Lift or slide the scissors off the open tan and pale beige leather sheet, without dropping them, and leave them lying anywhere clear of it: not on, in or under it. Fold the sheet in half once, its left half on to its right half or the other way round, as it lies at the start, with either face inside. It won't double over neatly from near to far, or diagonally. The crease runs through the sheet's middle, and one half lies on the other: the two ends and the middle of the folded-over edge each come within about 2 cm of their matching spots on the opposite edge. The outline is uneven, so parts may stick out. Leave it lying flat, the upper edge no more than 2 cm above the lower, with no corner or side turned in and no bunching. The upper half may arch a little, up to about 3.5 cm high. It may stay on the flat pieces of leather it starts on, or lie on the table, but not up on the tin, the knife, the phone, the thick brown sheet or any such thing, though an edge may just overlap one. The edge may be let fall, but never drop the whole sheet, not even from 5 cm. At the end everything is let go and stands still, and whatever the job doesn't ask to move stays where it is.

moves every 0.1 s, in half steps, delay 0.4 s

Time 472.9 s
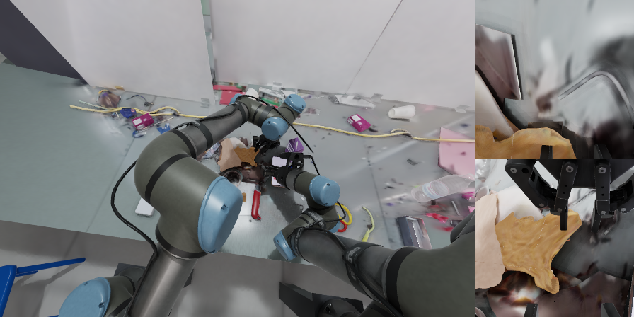C560 R531675339464570562593534516046 L526690367469595498595531505031

L500496500500500500490
L500500500500500500490
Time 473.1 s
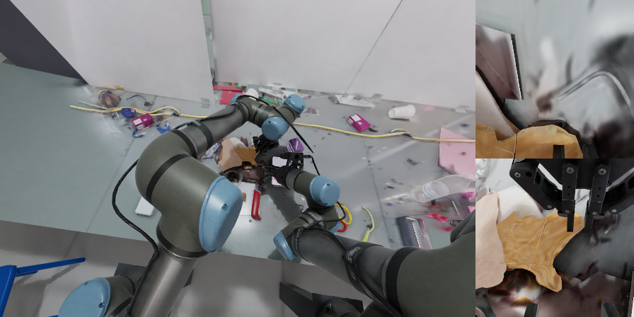C560 R531675339464570562593534516046 L526690367468595498595532505013

hold
hold
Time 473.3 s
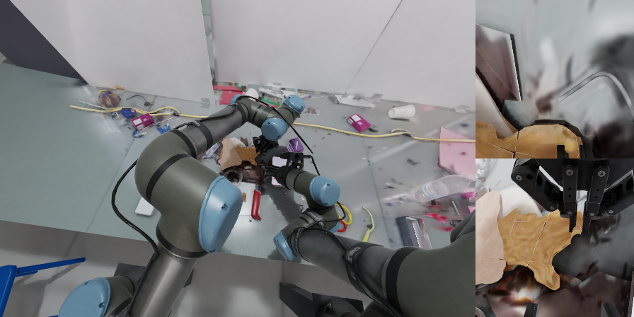C560 R531675339464570562593534516046 L525691367469595498595532505010

hold
hold
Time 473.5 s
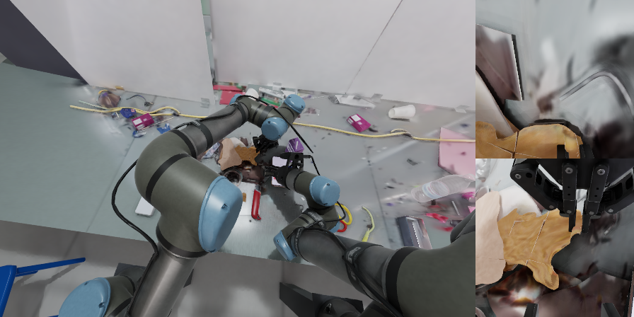C560 R531675339464570562593534516046 L525690367469595498595532505010

L503478502500500488490
L506456501498500476490
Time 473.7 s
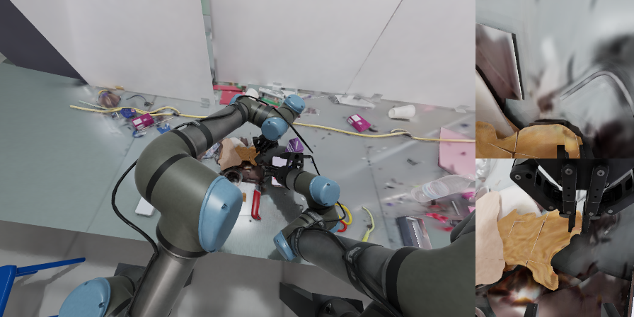C560 R531675339464570562593534516046 L525691367468595498595532505010

L500444500496500467490
L493450500495500466490
L483454501496500465490
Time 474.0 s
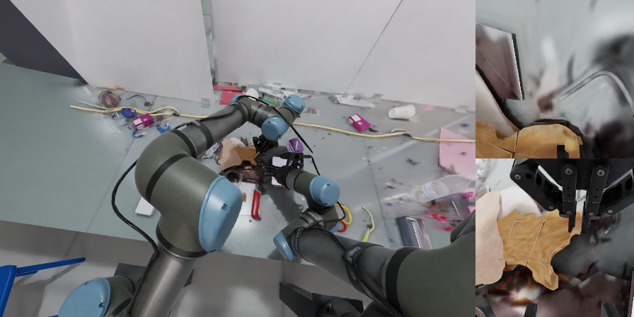C560 R531675339464570562593534516046 L525690367469595498595531505010

L480454502495500462490
L473454502496500460490
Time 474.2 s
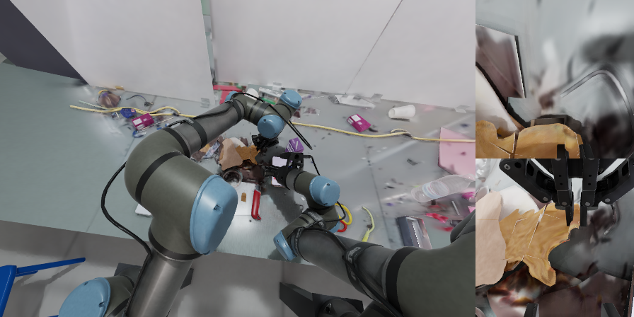C560 R531675339464570562593534516046 L526686367477597497597523505010

L470458503496500460490
L480474502498500476490
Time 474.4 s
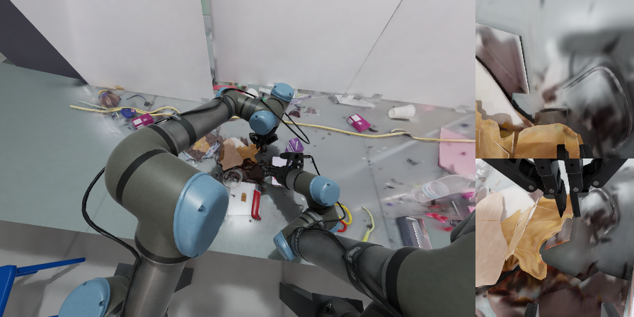C560 R531675339464570562593534516046 L525682368488599495599512504010

L493488500499500490490
hold
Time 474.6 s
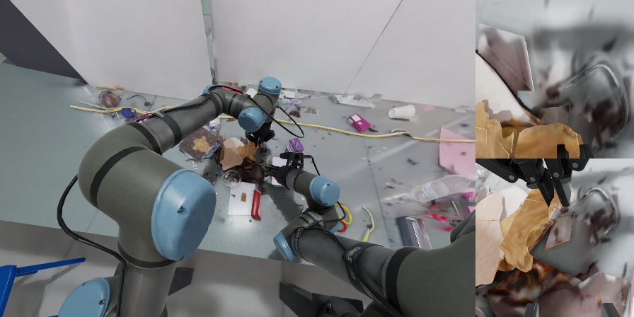C560 R531675339464570562593534516046 L523678368500600494600500504010

hold
hold
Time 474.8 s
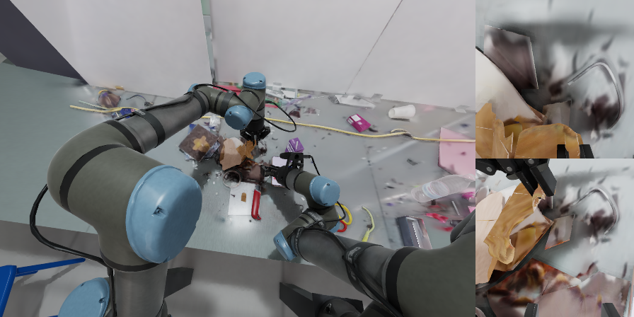C560 R531675339464570562593534516046 L520674368512599493599488505010

hold
hold
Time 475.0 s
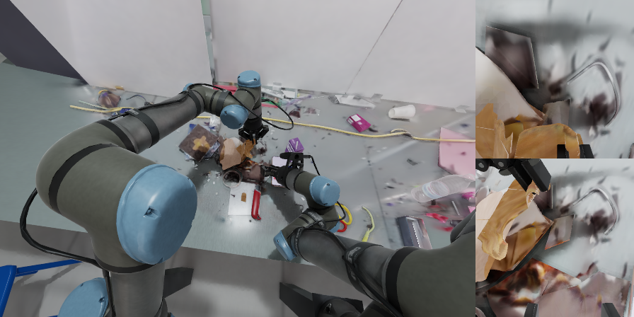C560 R531675339464570562593534516046 L520673368514599493599486505010

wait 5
R491502506497500501492 L497494501499500490490
R484502511497500501492 L493486500496500479490
R478504517497502501484 L490480501496500472490
R476506516497502501491 L490478501497500470490
R475506518496502500484 L491480504497500470490
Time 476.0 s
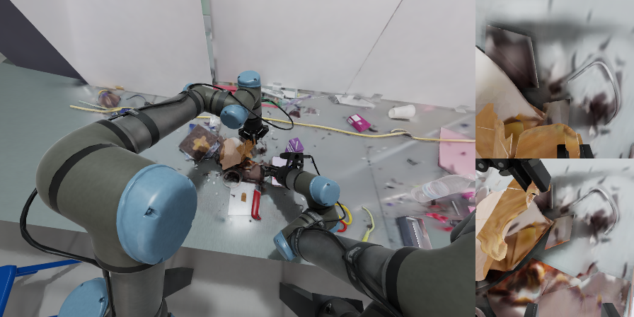C560 R531675339464570562593534516046 L520673368515599492599486505010

R475506518496500500491 L489478503495500469490
R475504518496500500484 L489480503494500471490
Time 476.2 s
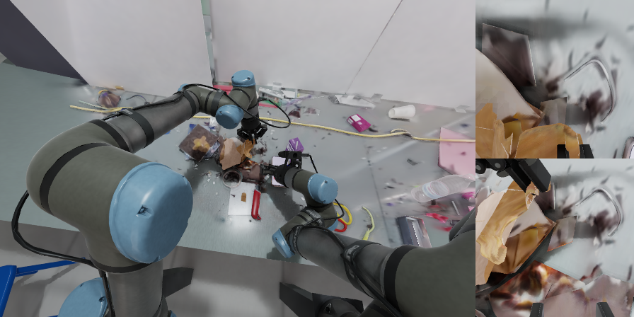C560 R530676340464570561593534516038 L519672368522597491597478505010

R476506516497502501491 L487480502497500470490
R475504515495502501484 L485484502498500473490
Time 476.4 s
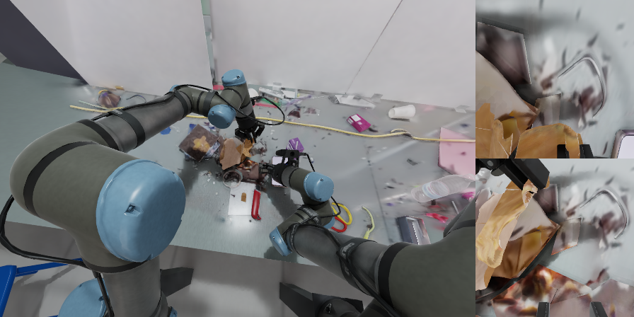C560 R528676342464571561593535514030 L519670368531595490595469505010

R475506515496502500492 L484484504497500475490
R474504517496500500486 L482486503496500476490
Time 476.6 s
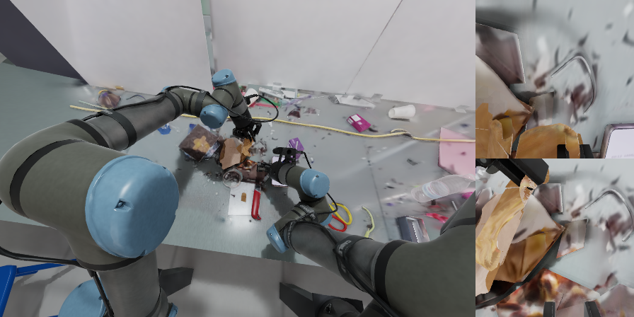C560 R526677343464572560593535514022 L518668368540591488592460506010

R475504515497500501493 L482486503497500477490
R475504515497500501494 L480488502497500477490
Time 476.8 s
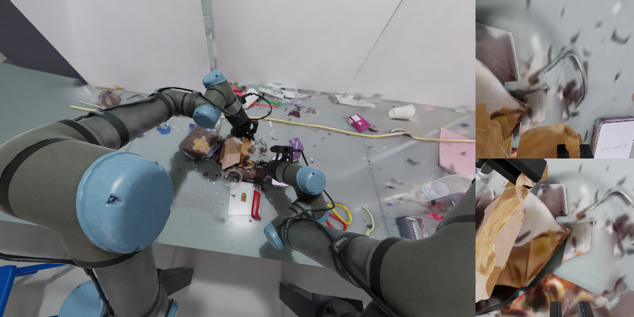C560 R523677345464572559593535513014 L517667368548587487587452507010

R475504515 L481488505497500477490
R474504517497500501500 L480490502497500477490
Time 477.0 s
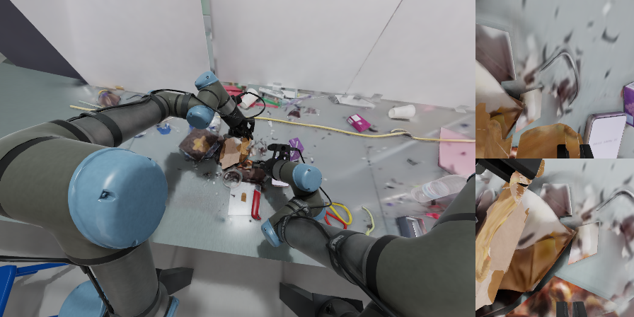C560 R521677346465573558593535512006 L515666369555582486583445507010

R475504515 L480492502497500477490
R473504514 L480494502496500479490
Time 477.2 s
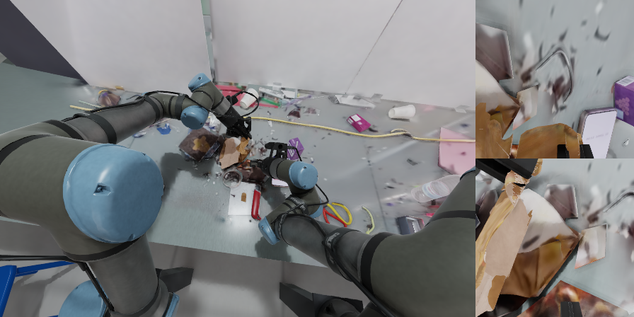C560 R519678348464574557593536512000 L513664369561578485579439508010

R473504514497500501500 L479494504497500482490
R475504515 L479500504497500486490
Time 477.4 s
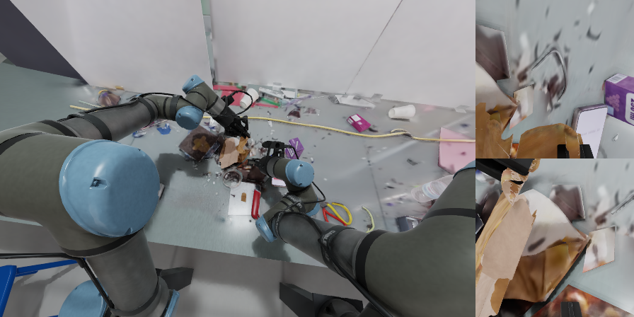C560 R517678349464574557593536511000 L512663369567573485574434509010

R475504515496500500500 L477504503497500489490
R473506514 L479506504499500490490
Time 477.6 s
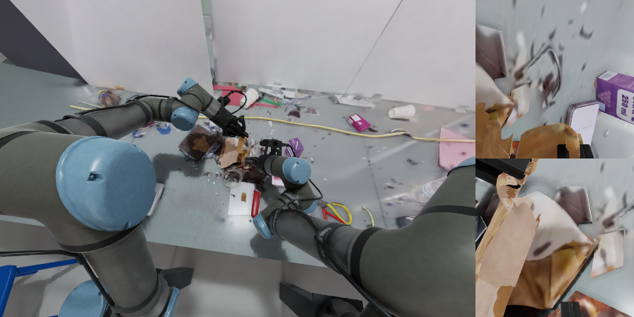C560 R514678351464574556593536511000 L510663370572568484570429509010

R472504516 L478506501499500490490
R473504514497500501500 L480506502499500490490
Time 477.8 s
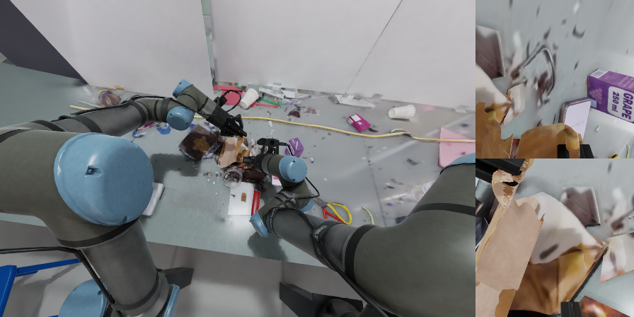C560 R512679352464575556592537511000 L508662370575564483565425510010

R475504515 L477508503498500492490
R478502510 L477510503
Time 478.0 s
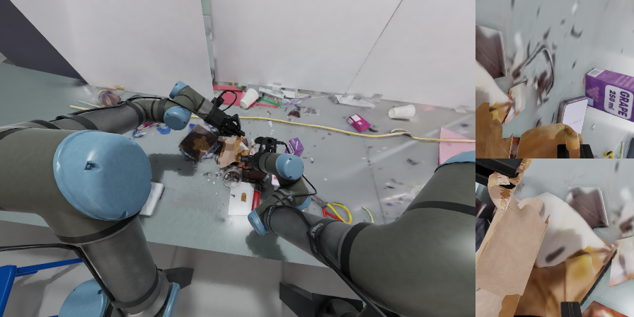C560 R510679354464575555592537510000 L506662370577561483563423510010

R478502505 L477514503
R483500501 L477516503
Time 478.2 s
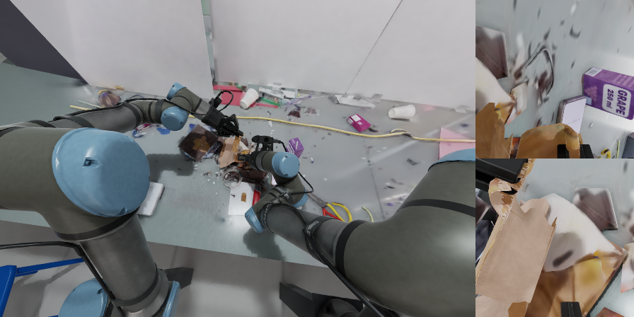C560 R507679355464576555593537510000 L504662370579558483560421510010

R485502502 L475518503
R487500502 L477520503
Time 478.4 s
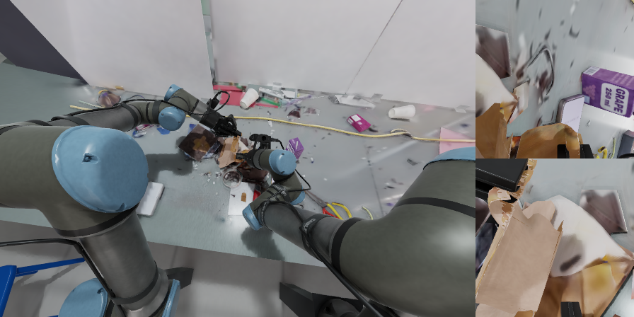C560 R505680356464576554592537510000 L502662371581556483558419510010

R487500502 L480522502
R488500500 L486526501
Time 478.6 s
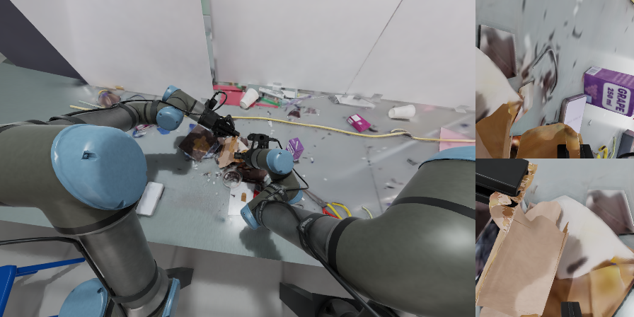C560 R503680357464576554592537510000 L500663371581556483558419511010

R490500501 L486528501
R490500501 L488530500
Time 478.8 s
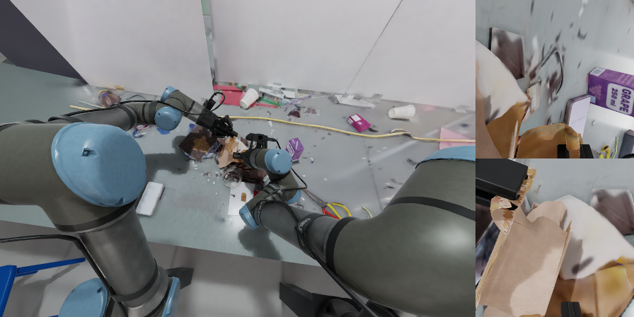C560 R502680357464576554592537510000 L498664372581556483558419511010

R490500501 L487528502
R487502502 L493518500500500500520
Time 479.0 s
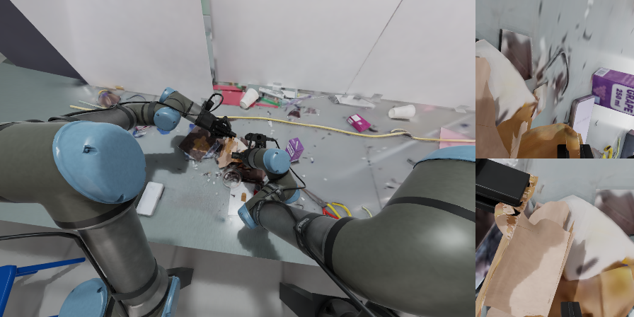C560 R501680357464576554592537510000 L497666372581556483558419511010

R486502501 L495510501500500500520
R483502501 L493500500500500500520
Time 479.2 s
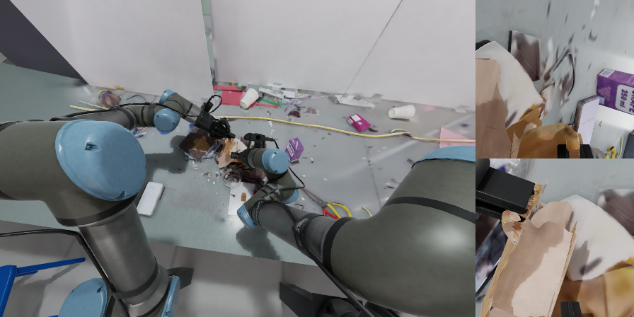C560 R500680357464576554592537510000 L496668372581556483558419511010

R482500503 L486494501500500500510
R476500504 L479488504
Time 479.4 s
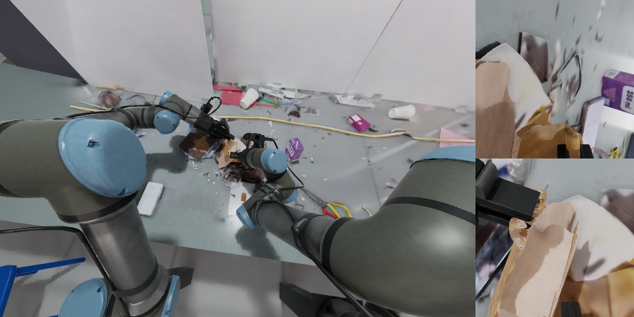C560 R499680357464576554592537510000 L495670372581556483558419511010

R475498503 L476482504
R472498504 L475480506
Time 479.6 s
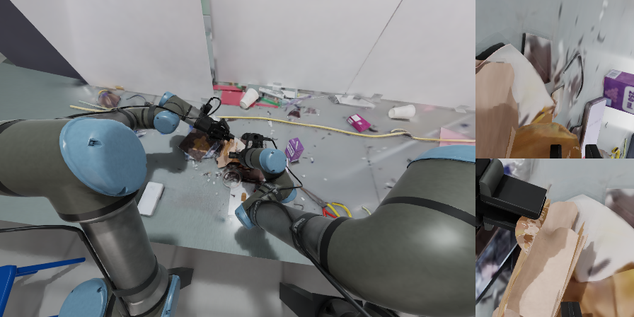C560 R498680357464576554592537510000 L494671372581556483558419511025

R472498504 L474480505
R472500504 L475478506
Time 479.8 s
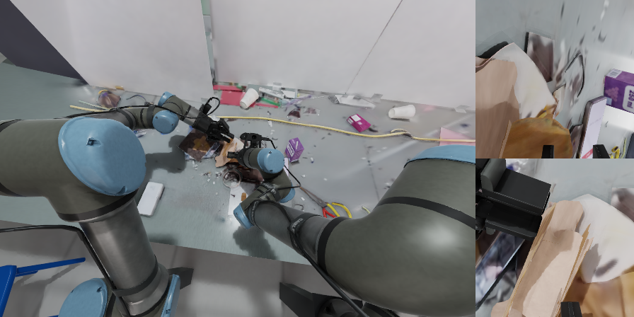C560 R496680358464576554592537510000 L493670372581556483558419511030

R473502502 L476476504
R472502504 L481474505
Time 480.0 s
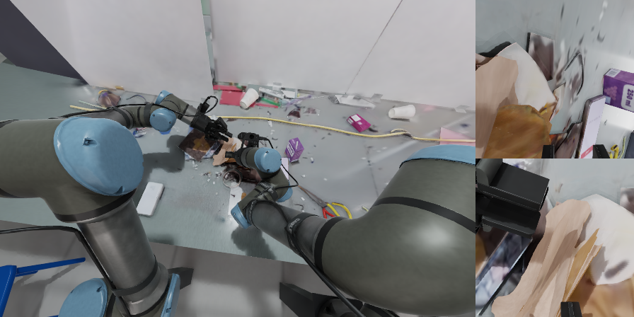C560 R494680358464576554592537510000 L491669372581556483558419511030

R472504504 L481474505
R472504504 L484474504
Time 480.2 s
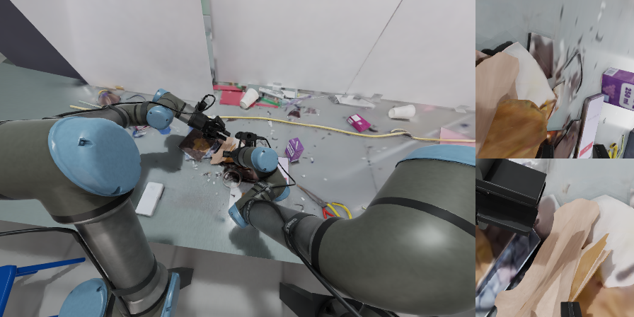C560 R491679358464576554592537510000 L489667373581556483558419511030

R472504504 L485472502
R484478495493502496500 L486458503502502508511
